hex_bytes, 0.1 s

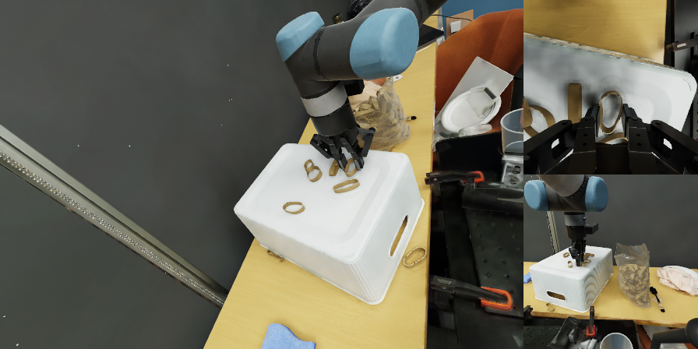R 8 395 440, 1 100 0, 87 -1 -49, 24. Camera 577, -31 57 76, 88 48 0

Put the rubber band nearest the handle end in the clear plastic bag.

7FE8017D0800800800BF1
